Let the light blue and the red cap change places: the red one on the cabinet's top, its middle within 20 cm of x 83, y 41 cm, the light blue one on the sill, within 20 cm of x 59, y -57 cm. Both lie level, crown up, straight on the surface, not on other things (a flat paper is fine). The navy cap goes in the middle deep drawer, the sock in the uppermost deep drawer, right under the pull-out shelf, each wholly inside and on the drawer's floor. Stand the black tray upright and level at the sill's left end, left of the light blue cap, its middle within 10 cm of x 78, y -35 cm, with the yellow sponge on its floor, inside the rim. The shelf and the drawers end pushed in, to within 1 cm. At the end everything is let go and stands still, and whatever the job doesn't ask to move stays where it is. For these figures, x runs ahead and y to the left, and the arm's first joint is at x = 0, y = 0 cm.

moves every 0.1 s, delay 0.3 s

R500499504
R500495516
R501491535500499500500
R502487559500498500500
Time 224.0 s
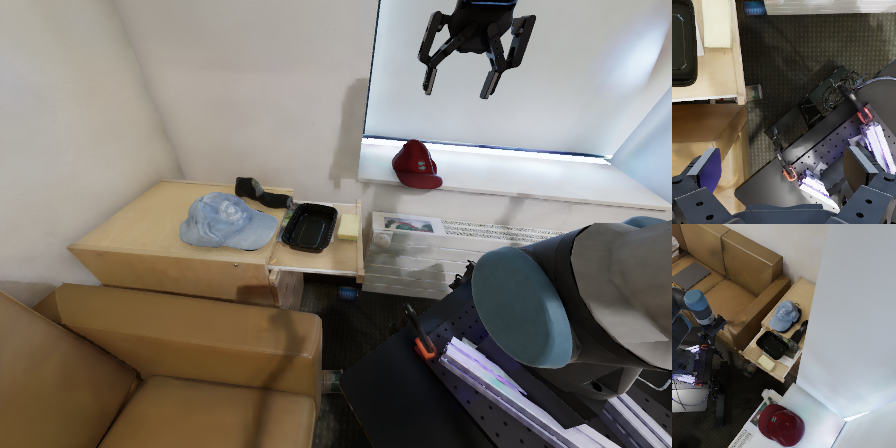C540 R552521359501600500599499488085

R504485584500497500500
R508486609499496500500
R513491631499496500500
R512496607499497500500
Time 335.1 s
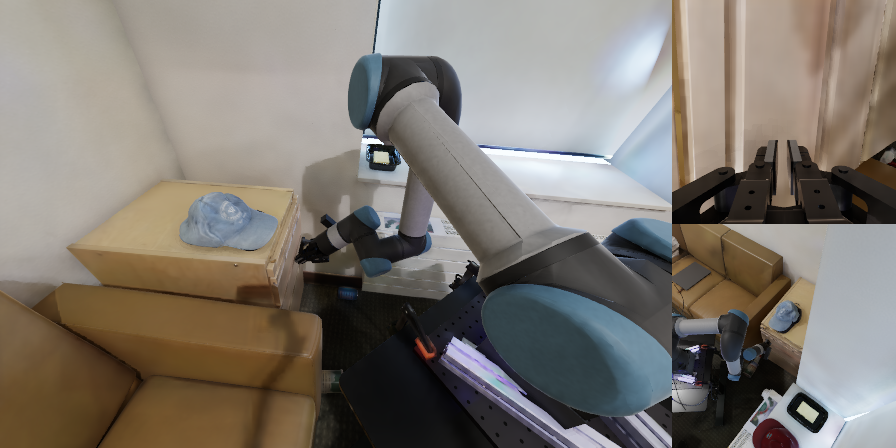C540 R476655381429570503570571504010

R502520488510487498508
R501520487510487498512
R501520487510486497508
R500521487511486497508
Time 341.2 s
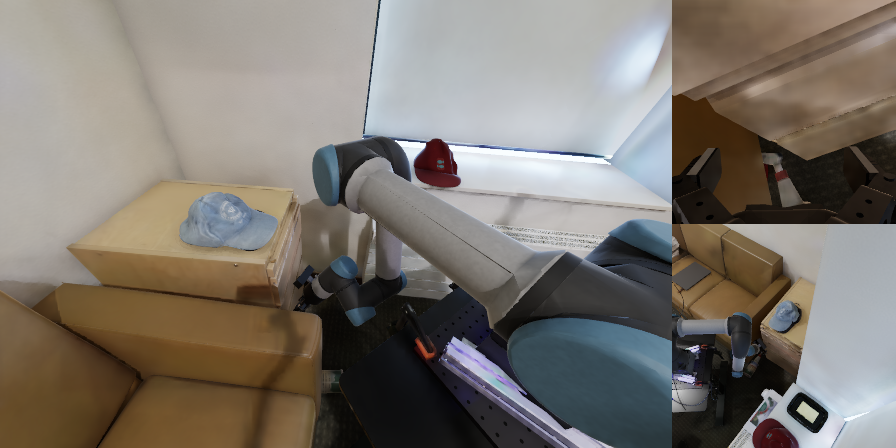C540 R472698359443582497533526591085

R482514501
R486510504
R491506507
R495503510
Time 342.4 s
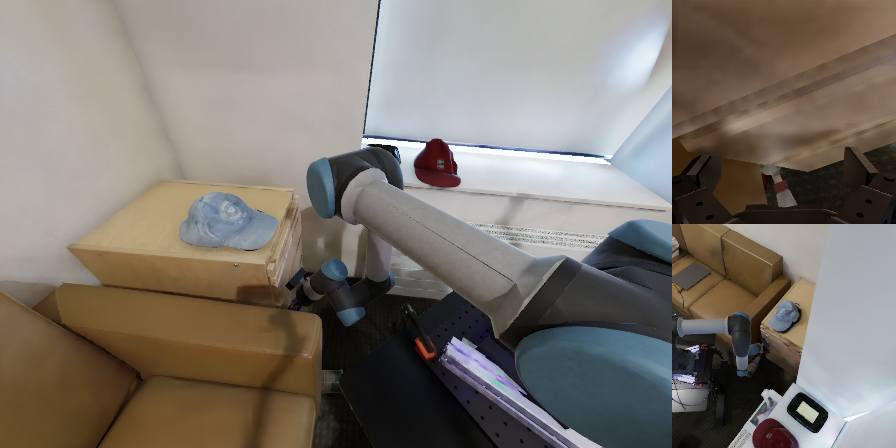C540 R466704361443582496532527591085

R522499504
R523498504
R521498504
R522498504
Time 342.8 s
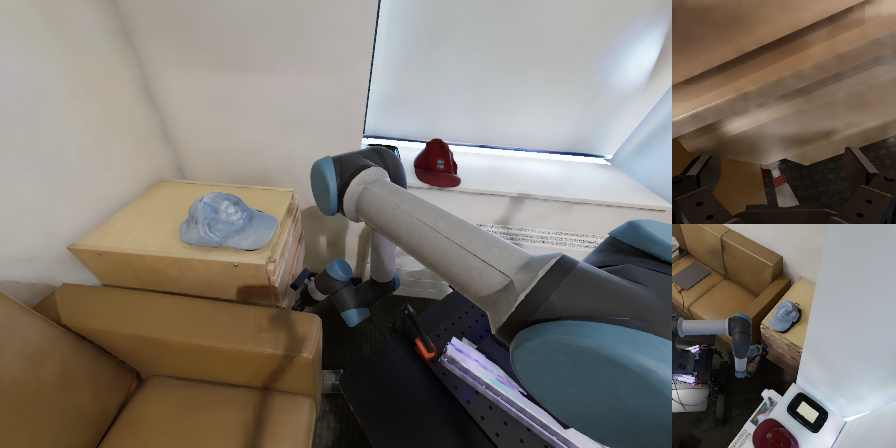C540 R469704361443582496532527591085

R522498504
R523498504
R521498504
R516498504
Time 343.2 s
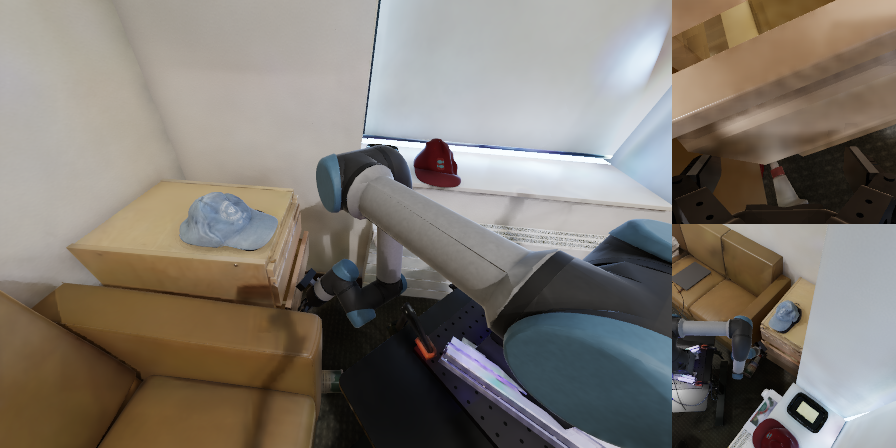C540 R474704360443582496532527591085

R510498505
R506498499
R503498493
R501498492
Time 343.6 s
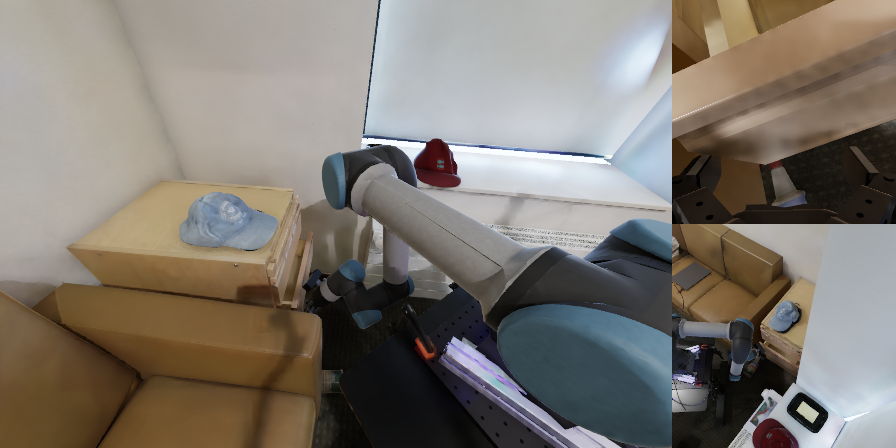C540 R480704360443582496532527591085

R511490493499498493500
R520481495496496486500
R519470503500494487483
R515461511506494490483
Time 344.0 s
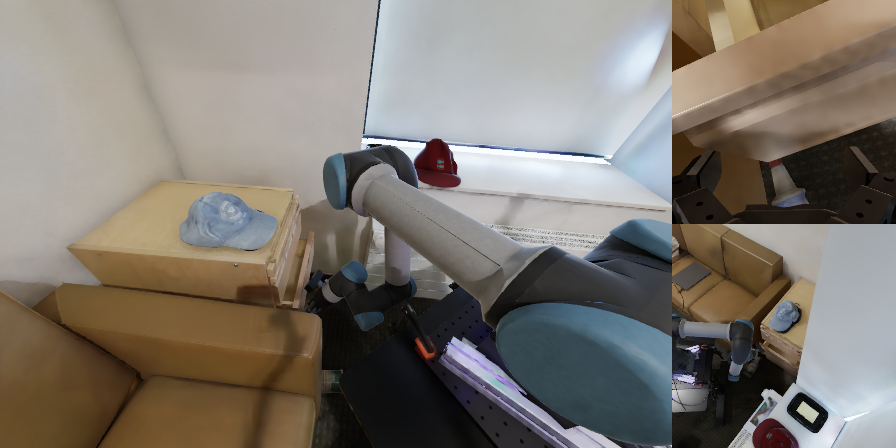C540 R481704359443582496533527591085

R508455518511493495465
R502452522515493498465
R498450525518493500460
R496449527519493501464
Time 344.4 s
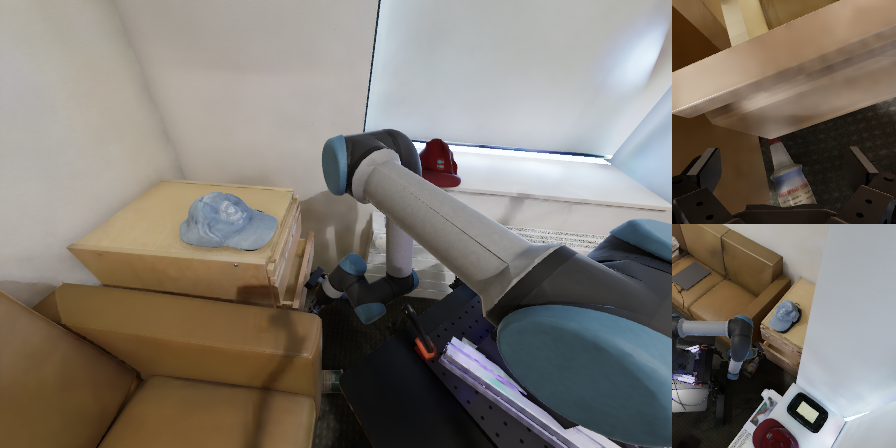C540 R485699358452587494532524592080

R490452533518492502460
R485454539516491503468
R483465538512492503467
R483474535509493503475
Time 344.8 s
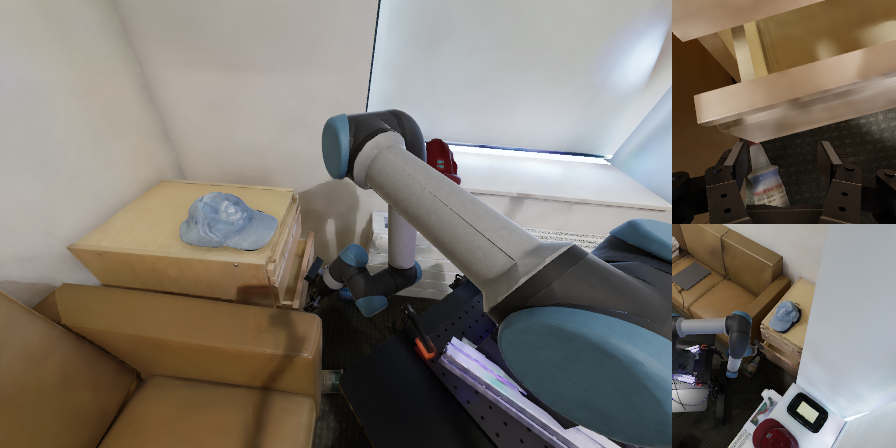C540 R486688363453588502527512596046

R484482531505494503485
R484487529503495502490
R485490528502495502500
R485491527502495502500
